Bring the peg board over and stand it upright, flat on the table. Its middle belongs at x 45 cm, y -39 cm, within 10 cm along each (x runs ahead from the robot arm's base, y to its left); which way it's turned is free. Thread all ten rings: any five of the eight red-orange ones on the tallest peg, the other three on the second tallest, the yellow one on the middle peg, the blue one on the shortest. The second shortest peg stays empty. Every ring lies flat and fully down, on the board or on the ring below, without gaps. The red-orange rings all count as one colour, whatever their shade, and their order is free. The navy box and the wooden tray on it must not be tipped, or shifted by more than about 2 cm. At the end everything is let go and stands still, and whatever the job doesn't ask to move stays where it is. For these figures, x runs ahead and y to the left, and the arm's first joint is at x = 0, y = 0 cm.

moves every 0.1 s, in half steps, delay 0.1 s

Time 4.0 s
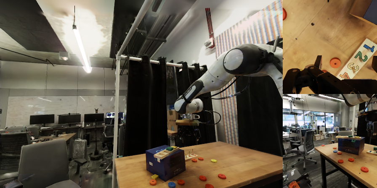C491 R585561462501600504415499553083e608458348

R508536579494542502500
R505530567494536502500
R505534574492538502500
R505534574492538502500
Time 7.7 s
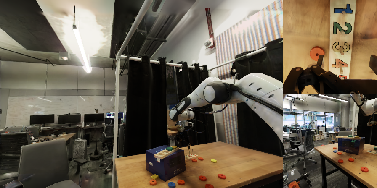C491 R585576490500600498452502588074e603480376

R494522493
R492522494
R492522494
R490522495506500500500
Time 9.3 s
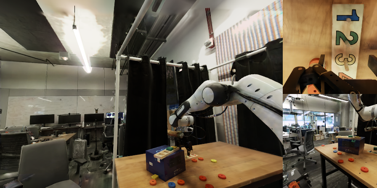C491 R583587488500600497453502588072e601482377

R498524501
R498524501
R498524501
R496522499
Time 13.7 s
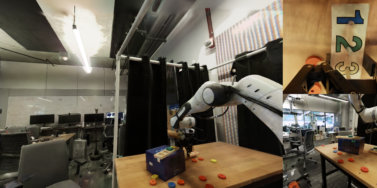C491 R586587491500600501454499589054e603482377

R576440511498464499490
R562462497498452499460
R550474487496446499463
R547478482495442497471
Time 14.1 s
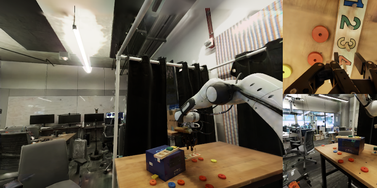C491 R597578494499600502441498581026e607480377

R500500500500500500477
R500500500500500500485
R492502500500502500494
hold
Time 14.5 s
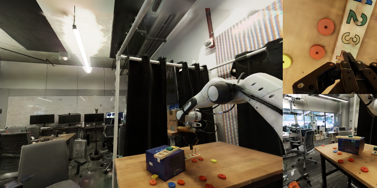C491 R600578494498600501435498576000e609480377

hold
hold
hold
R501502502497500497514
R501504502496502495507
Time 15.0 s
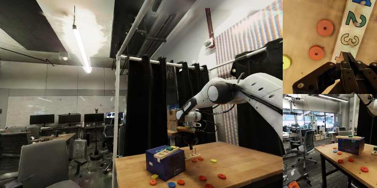C491 R599578494498600501435498576002e609480377

R497506503496510495523
R493506506496516495515
R494506508496522495534
R495506510496526495526
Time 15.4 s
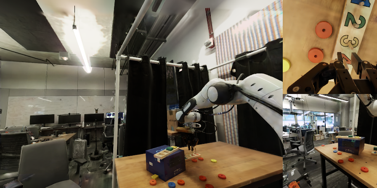C491 R598579494498600501437498578022e608481378

R495508512496526495535
R495510512499526496527
R496514509499522496525
R498514507499516496517
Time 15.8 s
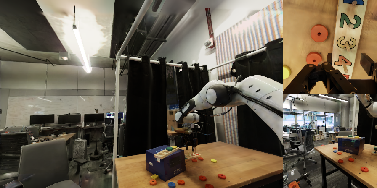C491 R597581495499600500447499585058e607483379

R500516506499512498509
R500516508499508498500
R501516510499508498500
R500516513501508498500
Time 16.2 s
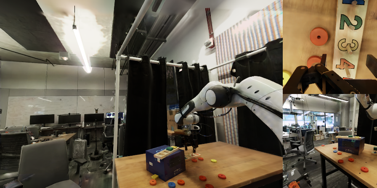C491 R597584494500600499449501586067e607484380

R498512513501506498500
R498512513502506499500
R498514513504506499500
R500516513504506499500
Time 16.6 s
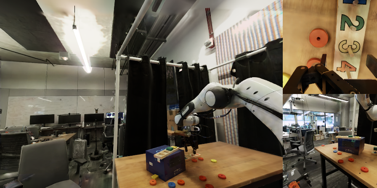C491 R597586494500600498450501587067e607485380

R499518511504506499500
R498520509
R498520509
R500520506
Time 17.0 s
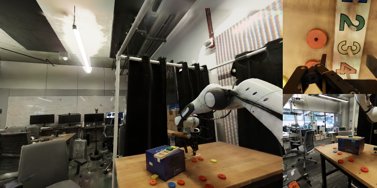C491 R597589495500600499450501587067e606486381

R500514506
R499514504
R499516504
R499516504
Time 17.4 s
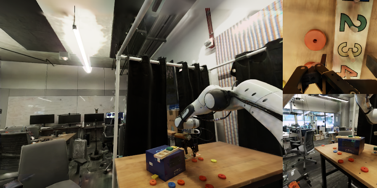C491 R597591495500600499450501587067e606487382

R499516504
R499512504
R499508504
R499504504
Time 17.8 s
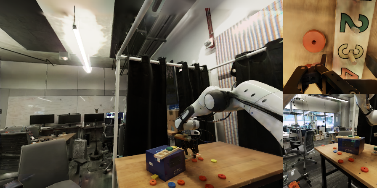C491 R597593495500600499450501587067e606488383

hold
hold
hold
hold
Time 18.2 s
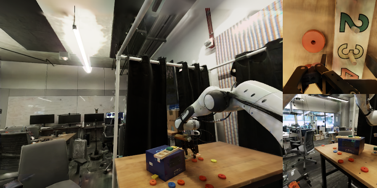C491 R597594496500600500451501587067e606488383

hold
hold
hold
hold
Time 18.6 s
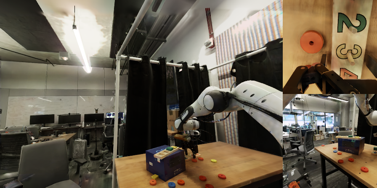C491 R597594496501600500452500588067e605488383

hold
hold
R499498498498498501460
R499498498500498500460
R499498498500498500460
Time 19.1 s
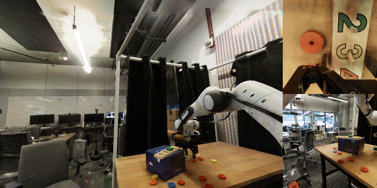C491 R597594496501600500452500588056e605488383

R499498498498498501460
R499498498498498501460
R499498498498498501460
R499498498498498501460
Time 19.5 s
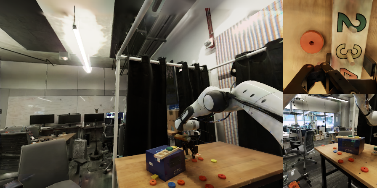C491 R597594496501600500452500588054e605488383

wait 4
R499486498
R499474498
R500448500
R502422499500496500490
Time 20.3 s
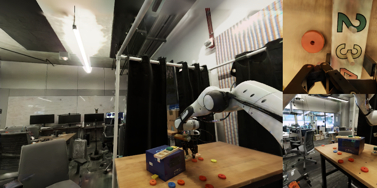C491 R597593496501600499452501588054e605488382

R511418495500486500490
R521422492500474500490
R532442487500462500490
R541462484500454500490
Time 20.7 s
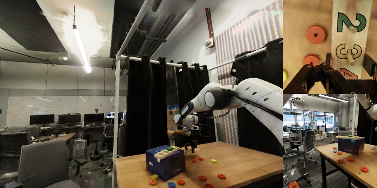C491 R598582496500600500443500582054e607485380

R544476481500450500490
R545482476499448498490
R545482476499446498490
R543478475501444498490
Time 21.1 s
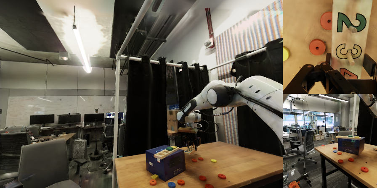C491 R604579495499600499424500565054e610482379

R543476475501444498490
R545476475501444498490
R545476476503444497490
R545476476503444497490
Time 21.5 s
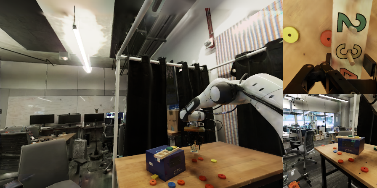C491 R608578493499600499410499544054e613480377

R543476477503444495490
R544476479503444495490
R544476479503444497490
R544478479503446497490
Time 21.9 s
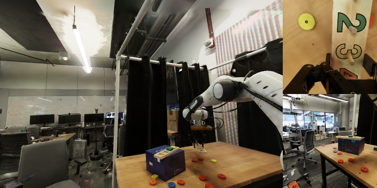C491 R615575491499600499401499513054e616478375

R546478478503446497490
R546476478503444497490
R544476479503444497490
R544476479503444495490
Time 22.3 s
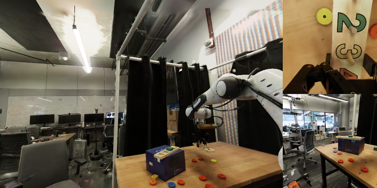C491 R620573489498600499401498486054e619476373

R544476479503444495490
R543476477503444495490
R543476477503444495490
R545476476503444495490
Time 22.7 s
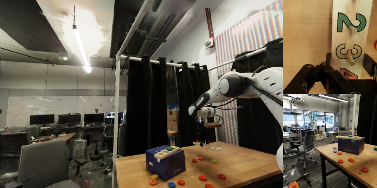C491 R625571488499600499408498462054e622474372

R545476476501444496490
R545474476501446496490
R545474476501446496490
R545474476503444495490
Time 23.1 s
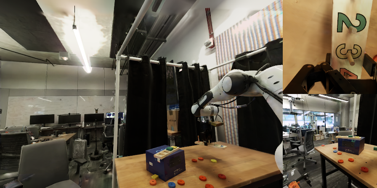C491 R631569486498600499422498438054e624473370

R545476476503444495490
R545476476503444495490
R545476476501444496490
R546474478501444496490
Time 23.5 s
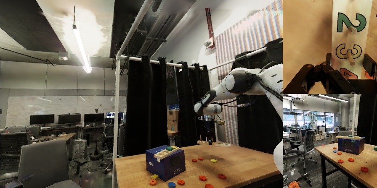C491 R637566484498600499445498416054e627472368

R544474479503446495490
R541476482503452495490
R534480482503462495490
R528482483501468496490
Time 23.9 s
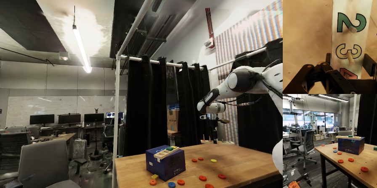C491 R642564482498600499468499405054e629471366

R527482484501470496490
R525482486503472495490
R526482488503474495490
R526482488502478493490
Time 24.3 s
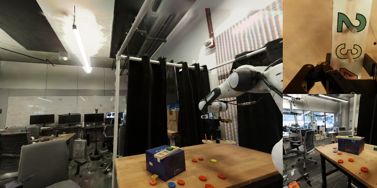C491 R644563481498600499480499402054e630470366

R523484487502478493490
R518486489502486493490
R514488490501492496490
R512488490501496496490
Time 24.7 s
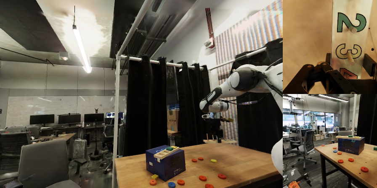C491 R646563481498600499489499401054e631470365

R512488490
R510488493
R510488493
R508490493
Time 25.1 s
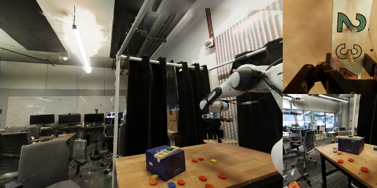C491 R647562481499600499490499400054e631470365

R507494494
R503498497
hold
hold
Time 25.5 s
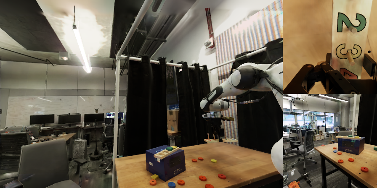C491 R648561479500600499491499400054e631469363

R499502504
R500502506
R502500506
R502500506
R502500506
R502502506
R501502504
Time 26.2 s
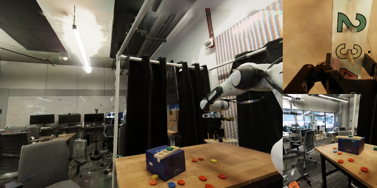C491 R648561479500600499491500400054e631469363

hold
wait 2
R497510490
R496518480
R495534456
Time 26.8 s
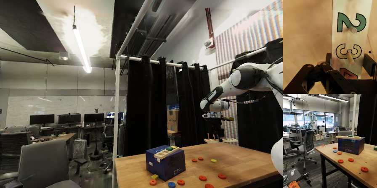C491 R648562479500600500491500400054e631469363

R493542433
R492536429
R489536418
R487536412
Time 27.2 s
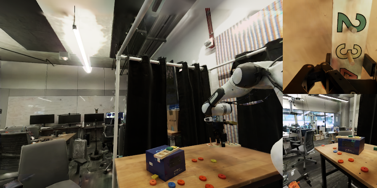C491 R648570472501600499491499400054e630466360

R484538409
R483542407
R483544405
R484542411
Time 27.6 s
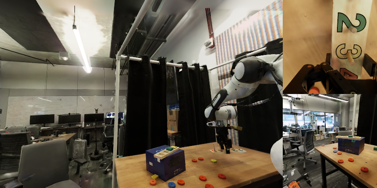C491 R646578461502600499490499400054e629462354

R486544423
R488542437
R490538451
R493522469
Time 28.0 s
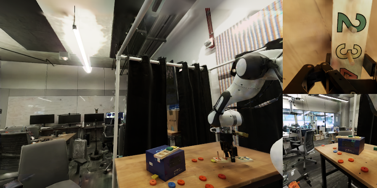C491 R645585452502600499490499401054e628460351

R497518482
R498514492
R499514496
R499516498
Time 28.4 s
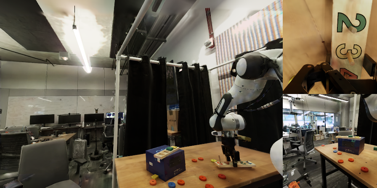C491 R644590448501600499490499401054e628460351

R502514499
R503516503
R504518505
R504518507
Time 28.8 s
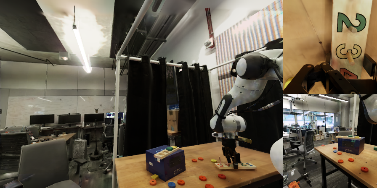C491 R644592447501600500490500401054e628460351

R504516507
R504514507
R504508507
R504506507
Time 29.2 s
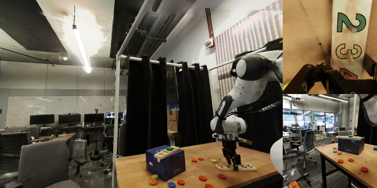C491 R644594448501600500490500401054e629461352

R504506507
R504506507
R504506507
R504504505
R502504506
R499504504
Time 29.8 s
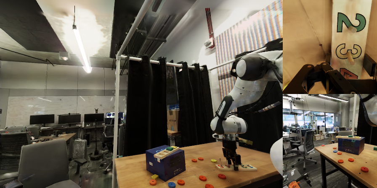C491 R645594448501600500490500401054e629461352

R497504505
R497504503
R497504503
R496504501
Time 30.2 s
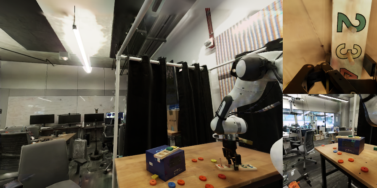C491 R645594448501600500491500400054e629461352

R496504499
R496504499
R495504497
R495504497501500502514
R495504497501500502514
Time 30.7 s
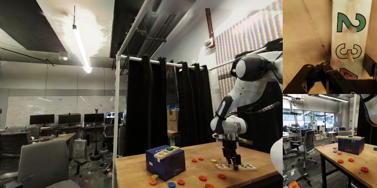C491 R645594449501600500491501400054e629461353

R495504497501500502514
R498502499500502500509
R500494500
R500492500
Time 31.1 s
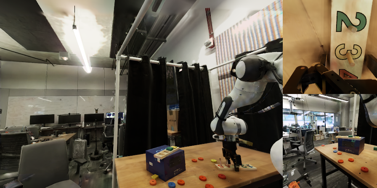C491 R644596448500600500491500400068e629462353

R500492500
R500492500
R500492500
R500492500
R499492498
R499494498
R499482498
R501470498
R496442493
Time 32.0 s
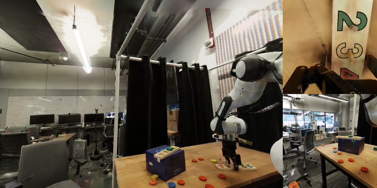C491 R645594449500600501490501401068e628461352

R490418486
R468402468
R447394453
R430410437
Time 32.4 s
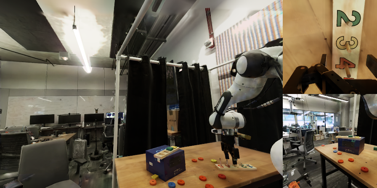C491 R643584449501600502489502401068e626458347

R422432427496496501500
R425452422
R427482419494498500494
R427502419494500500494
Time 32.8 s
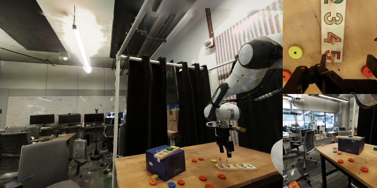C491 R631573442500600503491502400066e618453335

R430516424
R439528432496500499495
R450530444498500499495
R460532455
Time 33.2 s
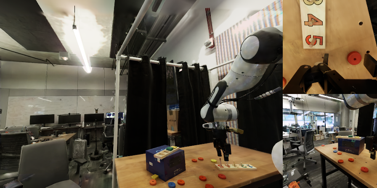C491 R621575434500600500491500400058e615452330

R467528466
R473524472
R479518479
R482514482
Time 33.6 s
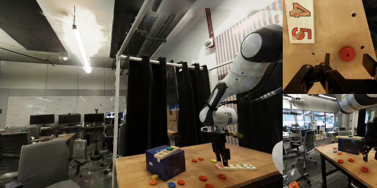C491 R617579429500600499491499400056e613452328

R483512484
R483510484
R483510484
R483510484
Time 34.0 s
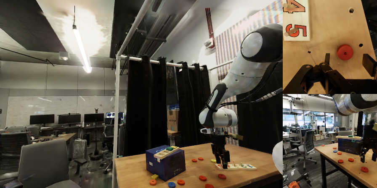C491 R614581427500600499491499400056e613452328

R486506487
R491504490
R494500493
R496500495
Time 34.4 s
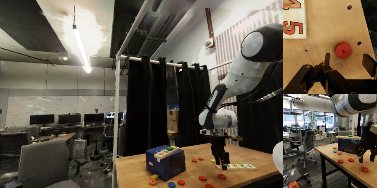C491 R613582426500600499491499400056e613451328

R496500495
R496500495
R496500495
R499500496
hold
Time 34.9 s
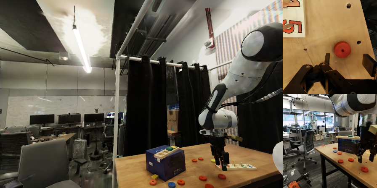C491 R612582426500600500491500400056e612451327

hold
hold
hold
hold
hold
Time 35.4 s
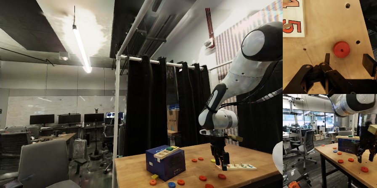C491 R612582426500600500491500400056e612451327

hold
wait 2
R501508502
R501514504
R502530506
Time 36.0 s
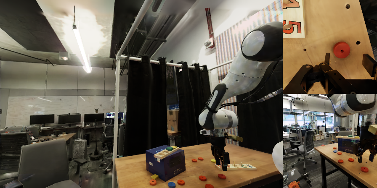C491 R613582426500600500490500400056e612451327

R502540506
R502544506
R502542506
R504538505
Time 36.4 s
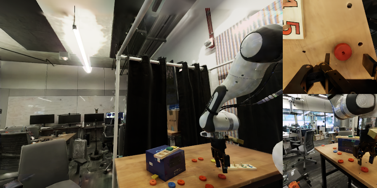C491 R612586426499600501490501400056e613452329

R504534505
R506532505
R506524505
R505522503
